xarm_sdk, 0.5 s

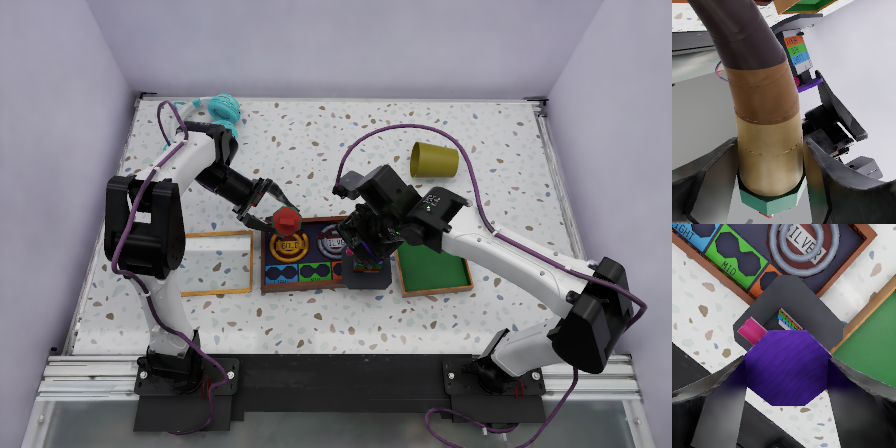R 216 -52 162, 34 38 -86, 71 -70 -3, 62. L 267 111 174, -30 -79 -54, 76 -54 36, 49. Camera -170 24 964, 48 -1 -88, 0 -100 1
right.set_servo_cartesian([216.5, -52.1, 162.1, -178.1, -30.3, 44.6])
right.set_gripper_position(604)
left.set_servo_cartesian([267.1, 110.7, 174.2, 146.0, 49.8, 27.6])
left.set_gripper_position(482)

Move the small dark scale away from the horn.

right.set_servo_cartesian([153.3, -51.1, 153.7, -178.7, -28.9, 47.6])
right.set_gripper_position(199)
left.set_servo_cartesian([267.0, 110.7, 174.0, 146.0, 49.8, 27.7])
left.set_gripper_position(68)
